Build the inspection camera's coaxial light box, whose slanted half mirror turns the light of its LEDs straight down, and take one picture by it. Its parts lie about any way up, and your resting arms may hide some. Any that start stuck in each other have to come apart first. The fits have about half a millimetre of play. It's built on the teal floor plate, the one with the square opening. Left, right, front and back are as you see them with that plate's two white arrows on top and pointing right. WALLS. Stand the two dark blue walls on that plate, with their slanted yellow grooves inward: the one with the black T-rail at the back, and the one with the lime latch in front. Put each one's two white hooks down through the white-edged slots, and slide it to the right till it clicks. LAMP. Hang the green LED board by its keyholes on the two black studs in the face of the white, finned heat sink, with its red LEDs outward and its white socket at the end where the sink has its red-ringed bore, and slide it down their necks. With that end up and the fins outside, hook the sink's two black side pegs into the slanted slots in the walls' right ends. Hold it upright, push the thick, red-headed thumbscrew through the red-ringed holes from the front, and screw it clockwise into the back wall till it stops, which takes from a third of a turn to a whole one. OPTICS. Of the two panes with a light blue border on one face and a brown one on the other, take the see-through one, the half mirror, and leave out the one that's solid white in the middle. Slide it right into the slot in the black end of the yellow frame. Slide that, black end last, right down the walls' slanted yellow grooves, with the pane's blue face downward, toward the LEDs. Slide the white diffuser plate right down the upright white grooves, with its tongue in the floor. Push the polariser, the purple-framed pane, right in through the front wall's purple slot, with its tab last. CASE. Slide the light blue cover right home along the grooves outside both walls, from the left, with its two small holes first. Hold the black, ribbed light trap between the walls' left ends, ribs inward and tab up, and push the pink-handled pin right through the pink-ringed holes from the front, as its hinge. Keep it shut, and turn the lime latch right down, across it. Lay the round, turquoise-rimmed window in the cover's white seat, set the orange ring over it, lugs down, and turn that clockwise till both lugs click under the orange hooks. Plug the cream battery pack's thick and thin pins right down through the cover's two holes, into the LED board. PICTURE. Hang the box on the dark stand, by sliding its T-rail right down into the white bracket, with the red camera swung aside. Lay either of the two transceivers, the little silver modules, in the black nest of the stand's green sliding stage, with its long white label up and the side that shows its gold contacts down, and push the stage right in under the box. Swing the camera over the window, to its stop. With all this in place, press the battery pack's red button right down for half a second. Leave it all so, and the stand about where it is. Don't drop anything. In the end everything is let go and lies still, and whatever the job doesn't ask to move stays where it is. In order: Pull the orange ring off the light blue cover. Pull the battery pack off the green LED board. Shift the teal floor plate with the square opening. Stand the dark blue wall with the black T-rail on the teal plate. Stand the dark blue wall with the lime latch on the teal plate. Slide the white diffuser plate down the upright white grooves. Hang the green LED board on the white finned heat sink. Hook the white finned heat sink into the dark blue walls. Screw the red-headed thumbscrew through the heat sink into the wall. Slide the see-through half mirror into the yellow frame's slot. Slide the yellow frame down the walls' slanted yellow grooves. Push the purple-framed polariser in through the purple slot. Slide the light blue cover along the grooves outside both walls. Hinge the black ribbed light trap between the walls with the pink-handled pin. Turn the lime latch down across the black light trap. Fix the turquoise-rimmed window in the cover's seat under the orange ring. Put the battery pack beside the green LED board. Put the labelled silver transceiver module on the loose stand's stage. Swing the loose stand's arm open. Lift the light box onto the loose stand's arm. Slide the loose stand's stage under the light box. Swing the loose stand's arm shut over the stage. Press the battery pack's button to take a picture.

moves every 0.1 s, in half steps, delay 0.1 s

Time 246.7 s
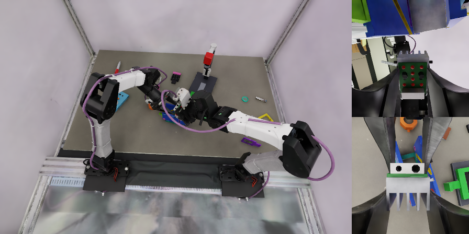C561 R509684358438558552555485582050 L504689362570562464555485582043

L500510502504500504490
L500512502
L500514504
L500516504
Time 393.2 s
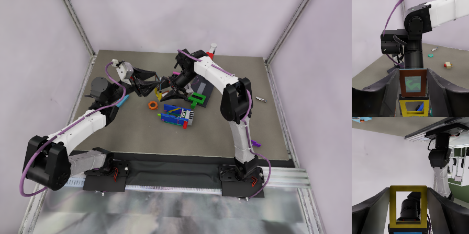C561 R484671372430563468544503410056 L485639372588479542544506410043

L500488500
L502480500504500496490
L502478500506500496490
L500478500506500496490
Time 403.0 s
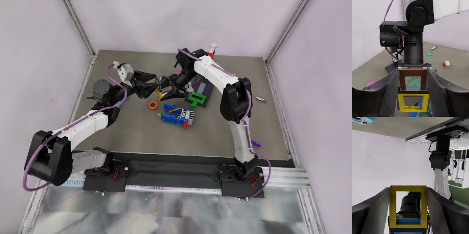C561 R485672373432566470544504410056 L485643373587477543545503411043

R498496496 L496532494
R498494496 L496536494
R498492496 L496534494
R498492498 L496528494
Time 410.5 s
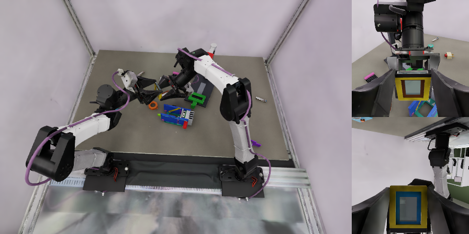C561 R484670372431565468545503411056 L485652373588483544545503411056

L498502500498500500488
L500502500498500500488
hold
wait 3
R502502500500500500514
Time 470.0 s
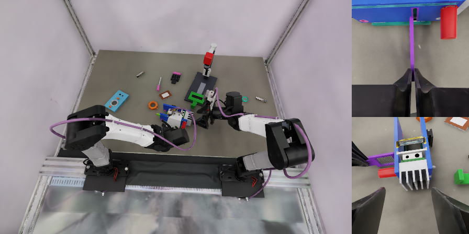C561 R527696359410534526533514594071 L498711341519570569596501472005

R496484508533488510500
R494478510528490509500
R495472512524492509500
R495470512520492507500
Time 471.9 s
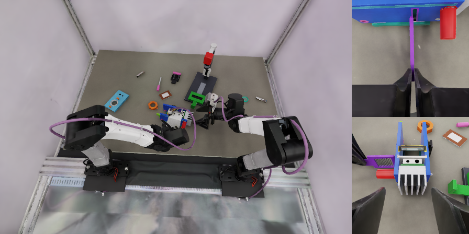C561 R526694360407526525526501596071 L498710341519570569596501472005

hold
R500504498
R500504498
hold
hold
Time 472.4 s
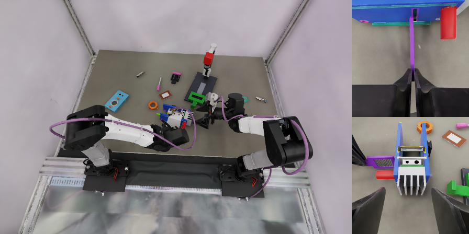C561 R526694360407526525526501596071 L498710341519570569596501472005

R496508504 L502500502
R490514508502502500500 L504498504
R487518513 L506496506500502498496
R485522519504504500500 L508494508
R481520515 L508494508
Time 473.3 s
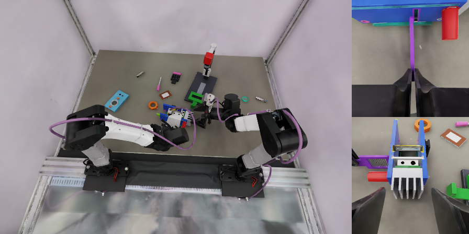C561 R523698362407527526527499596071 L498711342519571568596501472005

R482514507 L510494504
R482514505 L510494504
R486510505 L510492504
R490504504 L510494504
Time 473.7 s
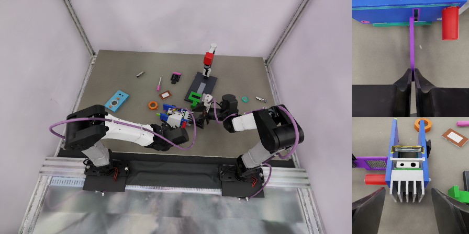C561 R522700363407527526527499596071 L498711342519571568596502471005

R492502504 L510494504
R494502502 L510494504
R494504500 L510494504
R494504500 L510494504
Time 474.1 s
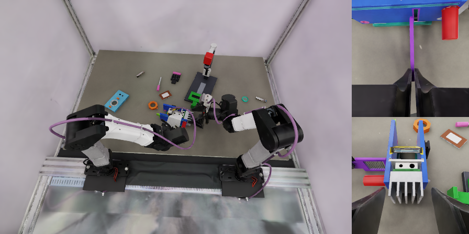C561 R521700363407526527528499596071 L498710342519571568596502471005

R494504500 L510494504
R496502498 L506496502
hold
hold
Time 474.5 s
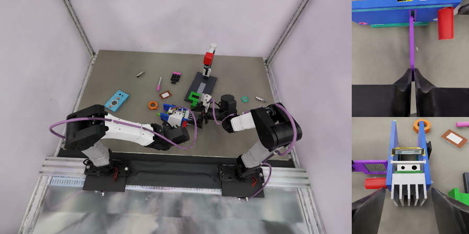C561 R520700364407526527528499596071 L499710342521570568596500471005

hold
R502502496
R502504496
R502504496
R502502496
R502504496
R502502496
R502502496500500500465 L502500506
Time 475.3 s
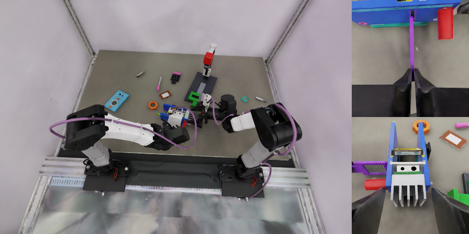C561 R520700364407526528528499596071 L499710342521570568596500471005

R502504496500500500465 L504498510500496502496
R502502498500500500474 L507498512
R500502498500500500487 L506500510
R500502498498500500487 L496510504500496506496
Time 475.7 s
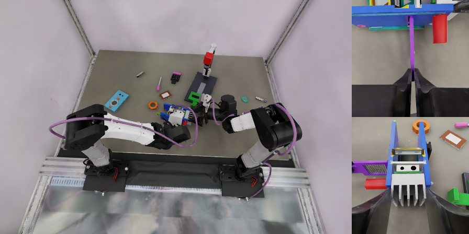C561 R521700364408526528529499596050 L501708343522570568596498472005

R500502496498498500487 L492514504498496506496
L492514504498496506496
L492514504500496506496
L492514504500496506496
L492512504500496506496
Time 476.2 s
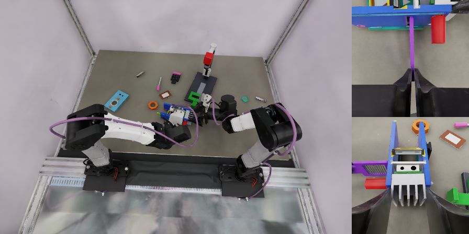C561 R521700364408526528529499596050 L501708343521570568596499472005

L492510504
L492504502
L492502502
L492502502
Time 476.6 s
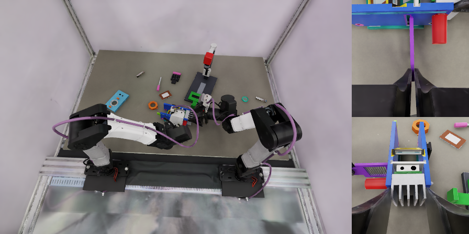C561 R521700364408526528529499596050 L502709343520570568596499473005

L492502502
L492502502
L492502502
L492502502
L492502502
L492502502
L492502502
L490500508500502504496
L491498512
L491498514
L493498512
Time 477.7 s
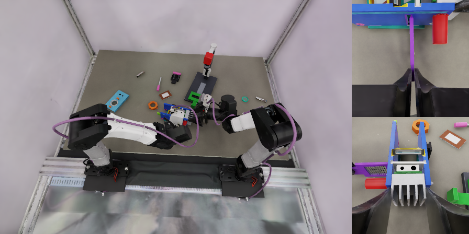C561 R521700364408526528529499596050 L501709343520570568596500473005

L493498512
R498502496 L494498510
R498500496 L494498510
R498502496 L494498508
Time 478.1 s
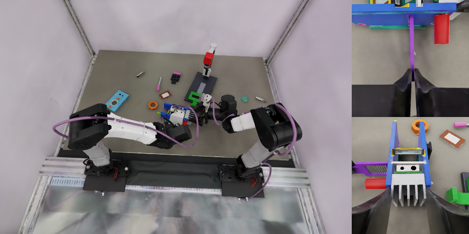C561 R521700364408526528529499596050 L501709344519570568596500472005

L494498508
R498502496 L494498508
R498502496 L494498508
L494498508
L494498508
L494498508
L494498508
L494498508
L492498510
L491498514500502498497
L491496514
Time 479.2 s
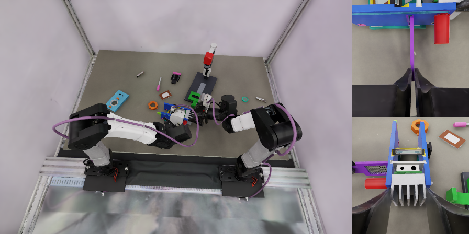C561 R521700364408526528529498596050 L501709344519571568596501472005

L493498512
R500500496 L492498510
R500502496 L492498510
R500500496 L492498510
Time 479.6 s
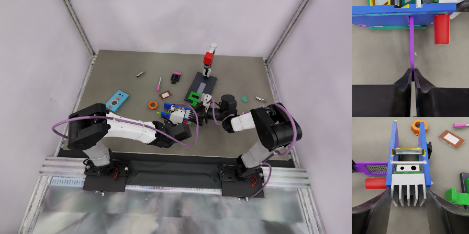C561 R521700364408526529529498596050 L501709344520571567596501470005

L492498510
L492498510
L492498510
L492498510
L492498510
L492498510
L492498510
L492498510
L493496512
L493494512
L493494512
L493494512
L493496512
L493496512
L493496512
L493496512
L493496512
L493496512
L493496512
L493494512
L493496512
L493496512
L493496512
L493494514
L491494518504502498497
L491494518
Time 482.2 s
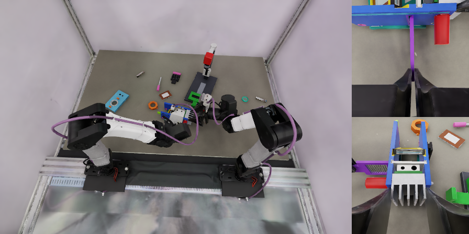C561 R521700364408526529529498596050 L501709344520572567595501470004

L491494518
L493494516
L493494516504496496497
L493494516504496494497
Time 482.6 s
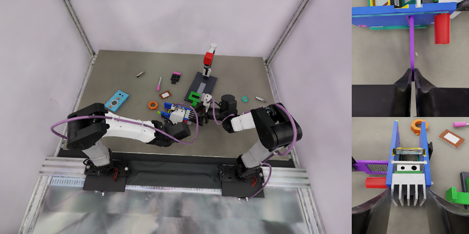C561 R521700364408526529529499596050 L500709344521572566595502468004

L493494516504496494497
L493494516504496494497
L493494516504496494497
L493494516504496494497
L493494516504496494497
L495494516504496496497
L493494516504496496497
L495494516504496496497
L493494516504496496497
L493494516504496496497
L493494516504498496497
R500500506 L490496510
R507502518506510496490 L488498503
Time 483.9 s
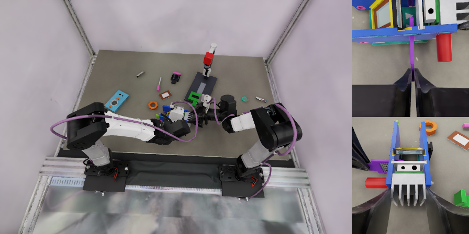C561 R520700361406525522524503597050 L501708347522571567595499470005

R509502522508512496490 L488498499
R509502522508512496490 L488498497
R509502522508512496490 L488498497
R509502522506512496490 L488498497
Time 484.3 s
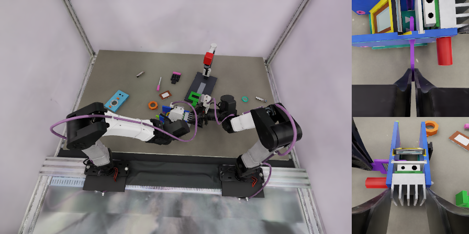C561 R520700361406525522524503597050 L501709347522570568595499469005

R509502522506510496490 L488498497
R511502522506510498490 L490498496
R509502518506510498490 L492498498
R509502518506510498490 L494498498
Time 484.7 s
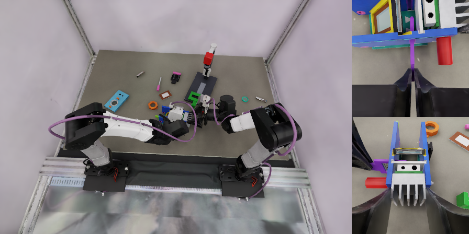C561 R519700361406525522524503597050 L500708347523570568595499469005

R509502516506508498490 L496498498
R507502516506506498490 L496500498
R507500516506506498490
R507500516506506498490
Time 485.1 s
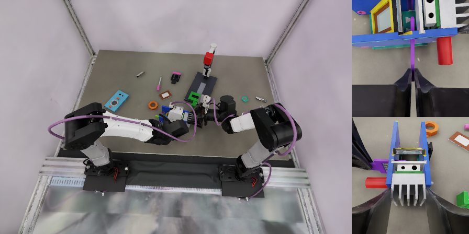C561 R519700361406525523524502597050 L500708347523570568595499469005

R507502516506506498490
R507502516506506498490
R507502514504506498490
R507500516504506498490
R507500516504506498490
R507500516504506498490
R507500516504506498490
R507500514504506498490 L498500504498498502497
R507502514504506498490 L498500508
R507500512504506498490 L501500512498494502497
R507502512504506498490 L501500516498494502497
R504502510504504498490 L503500520498492502497
R504504506 L505502522496492502497
R504506502 L505504522496492502497
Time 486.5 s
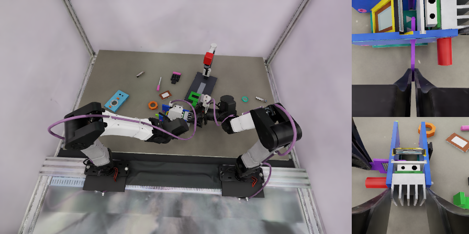C561 R519699362406524525526500597050 L500707349522571567596499470005

R504506500 L507506524498490502496
R504508496 L507506526498490502496
R502508492 L507506526498490502496
R502508490 L507506524498490502496
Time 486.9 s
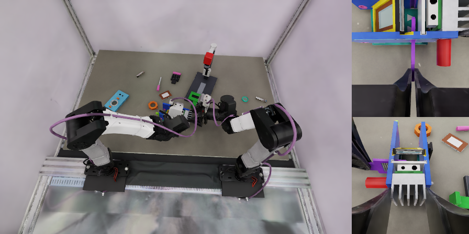C561 R520699363407524528528499596050 L500707350520572567596499472005

R501508486 L505506520500492502496
R499508484496496498490 L505508516500492502496
R499508484496494498490 L505508516502492500496
R499508486496494498490 L505506516502492500496
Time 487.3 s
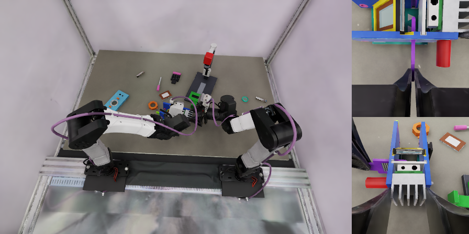C561 R520699363407525529529499596050 L501707351520572566596499472005

R499506486496494498490 L505506516502492502496
R499506486496494498490 L505506516502492502496
R499506486498494498490 L505506516502492500496
R499506486496494498490 L505506516502492500496
R499506486498494498490 L505506516502492500496
R499506486498494498490 L505506516502492500496
R499506486498494498490 L505506516502492500496
R499506486498494498490 L505506516502492500496
R499506486498494498490 L505506516502492500496
R499506486498494498490 L503508520506494500496
R499506486498494498490 L501508522508496498496
R499506486498494498490 L501510526512498497496
R499506486498494498490 L497512528514498497496
R497504486496494500490 L497508526514498497496
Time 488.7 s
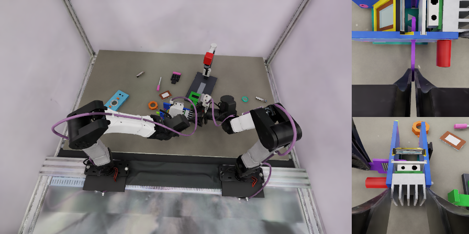C561 R520700364408526529530498595050 L501708351521571567596498471005

R497502486496494500490 L497504524512496499496
R497502486496494500490 L495504522510494500496
R497502486496494500490 L495504522508494500496
R497502486496494502490 L495504522508494500496
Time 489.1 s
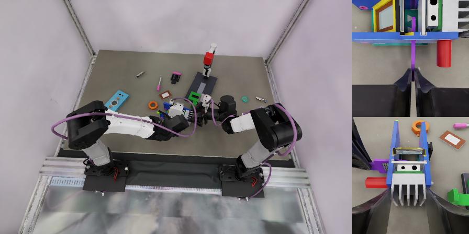C561 R520700364408526529530497595050 L501708351523570568595498470005

R497502486496494502490 L495504520508492502496
R497502486494496502490 L495502520506492502496
R495502486494494502490 L495502520506492502496
R497502486494494502490 L495502520506492502496
R497502486494494502490 L495502520506492502496
R495502486494494502490 L495502520506492502496
R497502486496494502490 L495502520506492502496
R497502486496494502490 L495502520506492502496
R497502486496496502490 L495502520506492502496
R495502486496496502490 L495502520506492502496
R497502488496496502490 L495502520504492502508
R495502488494494502490 L497500522502492502500
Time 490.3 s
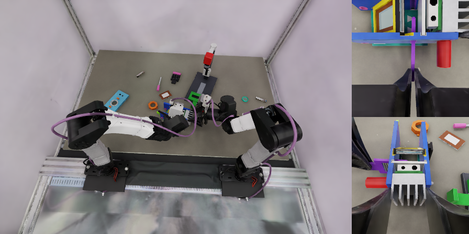C561 R520700364408526529530497595049 L501708352523570568595498470005

R495502488494494502490 L499498522500494502500
R495502488494494502490 L501496520498494504508
R495502488494494502490 L505496518
R495502488494494502490 L505496518
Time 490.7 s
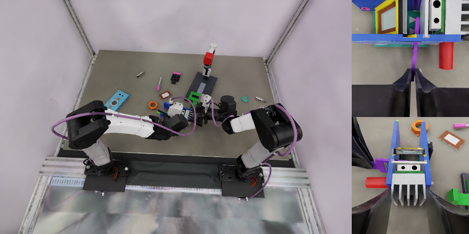C561 R520700364408526529530498595050 L500708352522571567596498470006

R495502488496494502490 L505498518
R495502488496494502490 L507498518
R495502488496494502490 L507498518
R495502488496494502490 L507498518
R495502488496494502490 L507498518
R495502488496494502490 L507498518
R495502488496494502490 L507498518
R495502488496494502490 L507498518
R495502488496494502490 L507498518
R495502488496494502490 L507498518
R495502488496494502490 L507498518
R495502488496494502490 L507500522502494500500
R495502488496494500490 L507500528502490498500
R495502488496494502490 L509500532502488498500
R495502488496494502490 L510500536504486498500
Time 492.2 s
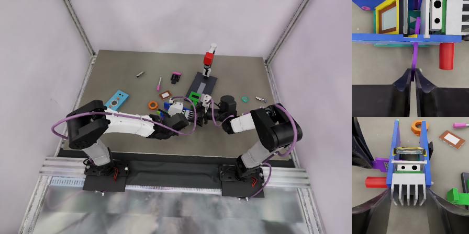C561 R521700364408526530531498595050 L500708353522571567596498471007

R493502486496494502490 L508500540504486498500
R491502484496492502490 L506500540504484498500
R491502482496492502490 L506500538506484498508
R491502480496490502490 L506500534506486498500
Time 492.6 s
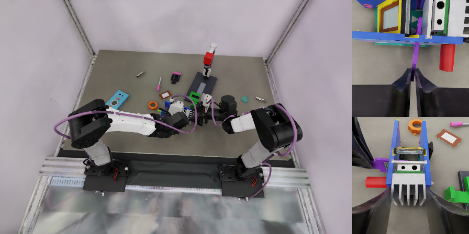C561 R521700365409526532532497595050 L501708354520572567596498473007

R489502478496490502490 L506500532506488498500
R489502478494490502490 L506500532506488500500
R489502478494490502490 L506500532506488500500
R489502478494488502490 L505500530506490500500
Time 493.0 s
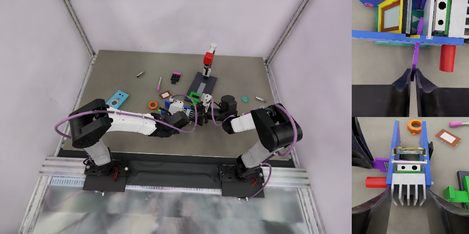C561 R521700365409526532533497594050 L501708354520572567596498474007

R489502478494488502490 L505500530506490498500
R489502476494488502490 L505500530506490498500
R489502476494488502490 L505500530506490498500
R489502476494488502490 L505500530506490498500
R489502476494488502490 L505500530506490498500
R489502476494488502490 L505500530506490498500
R489502476494488502490 L505500530506490498500
R489502476494488502490 L505500530506490498500
R489502476494488502490 L505500530506490500500
R489502476494488502490 L503500524508492500490
R487502477494488502490 L503500518508494500493
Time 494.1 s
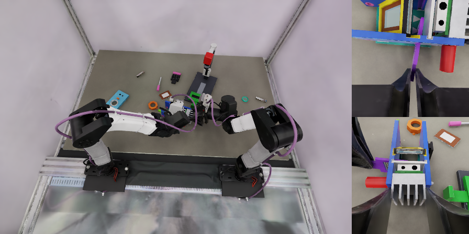C561 R521700365409526532533497594049 L501708354519572567597498474007

R487502477494488502490 L501502512508494500494
R489502476494488502490 L500502508510496502494
R489502478494488502490 L498502502510498502494
R487502477494488502490 L498502496510500502494
R487502477494488504490 L496502492510500502494
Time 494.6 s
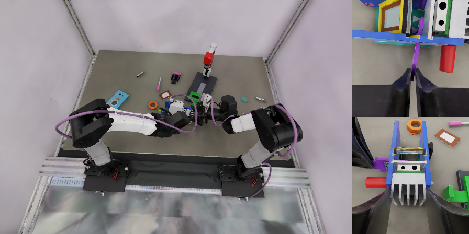C561 R521700365409526532532496595049 L501709354520571568596498474007

R489502478494490504490 L495502488510502504494
R489502478494490504490 L495502484510504504494
R489502480494490502490 L495502482508504504494
R489502484494492502490 L493502486506502504495
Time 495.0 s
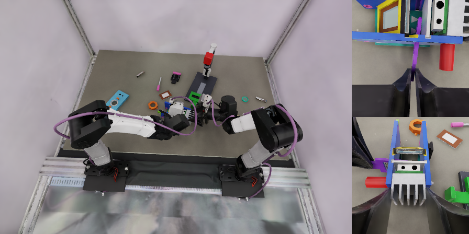C561 R521700364408526530530497595049 L501708352522569569596498472006

R491502486494494502490 L494502492506502506495
R491502488494496502490 L494502494504500506495
R492502490494496502490 L494502496504500506495
R492502490494496502490 L494502496504500506495
R492502490494496502490 L494502496504500506495
R492502490494496502490 L494502496504500506495
R492502490494496502490 L494502496504500506495
R492502490494496502490 L494502496504500506495
R492502490494496502490 L494502496504500506495
R492502490494496502490 L494502496504500506495
R492502490494496502490 L494502496504500506495
R492502490494496502490 L494502496504500506495
R492502490494496502490 L494502496504500506517
R492502490494496502490 L494502496504500506517
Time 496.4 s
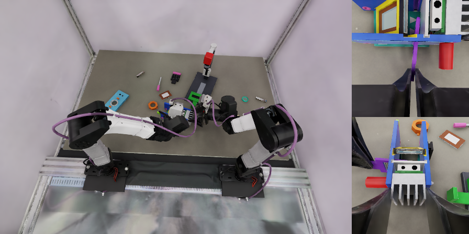C561 R521700363408526529530497595049 L501708352522569569596498472007

R492502490494496502490 L496502496504500506515
R492502490494496502490 L506504492
R492502490496496502490 L508504492
R494500492 L508506492
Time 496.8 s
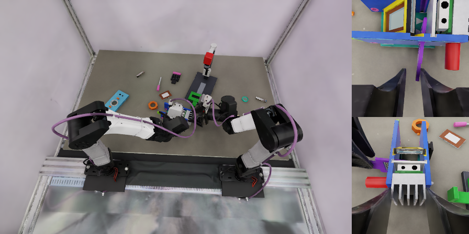C561 R521700363408526529530499595049 L499708352518567572596502473023

R496500494 L508506494
R496500494 L505506484
R496500496 L503506478
R496500496 L501506474
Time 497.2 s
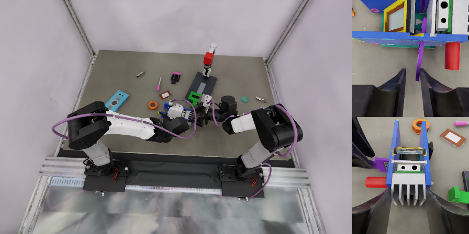C561 R521700363408526529529499596049 L499708352518566573596503473023

L501506476496502496500
L501506474494504496500
L501506470492504496500
L500506468492504496500
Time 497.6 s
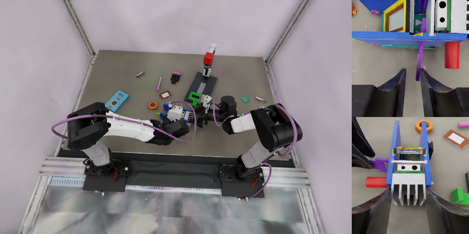C561 R520700362407525526527500596049 L498708350518565574596503474023

R502500506 L500506466492504496500
R502500508 L501506470490504496500
R504500508 L501506474490504498500
R504498510 L501508478490504498500
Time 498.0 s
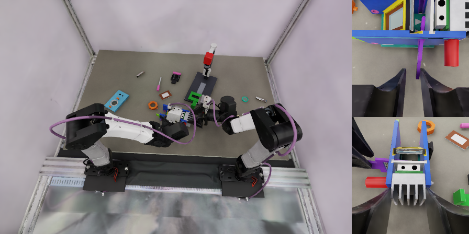C561 R520700361407525526527500596049 L498708349518564575597503475023

R504498510 L503508480490506498500
R504500508 L503508480490506498500
R502500508 L503508480490506498500
R502498508 L501508480490506498500
